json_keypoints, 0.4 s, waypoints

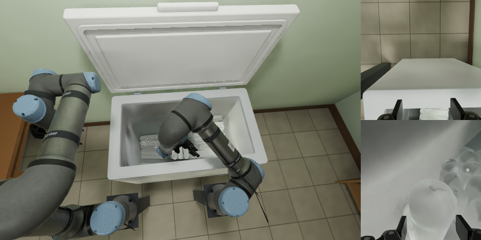R 307 -218 437, -49 -65 -58, 76 0 -65, 64. L 351 409 910, 0 0 -100, 100 0 0, 64. Camera 78 1 1688, 38 -9 -92, -11 -99 5
{"right": {"points": [366.6, -139.5, 506.4, 275.5, -217.7, 464.7, 339.3, -217.9, 410.1]}, "left": {"points": [350.7, 408.6, 1029.9, 392.7, 408.4, 909.9, 308.4, 408.7, 910.0]}}

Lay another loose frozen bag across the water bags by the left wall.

{"right": {"points": [361.7, -143.4, 504.6, 276.3, -221.9, 458.8, 327.7, -222.0, 413.8]}, "left": {"points": [350.2, 408.6, 1029.7, 392.3, 408.8, 909.8, 308.5, 408.7, 909.6]}}
